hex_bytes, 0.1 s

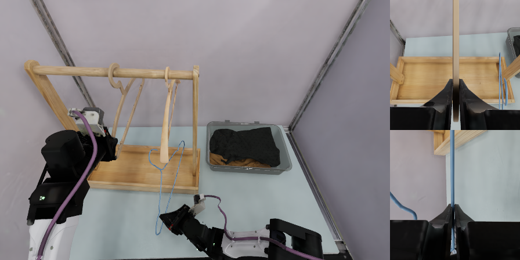R -114 770 247, -68 28 68, 38 93 -1, 4. L -255 466 378, 7 26 96, 100 -2 -7, 8. Camera 887, 1 74 67, 100 -1 0

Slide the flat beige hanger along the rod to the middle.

800800800800800800FFF7FA80180680D7F97FEFFF
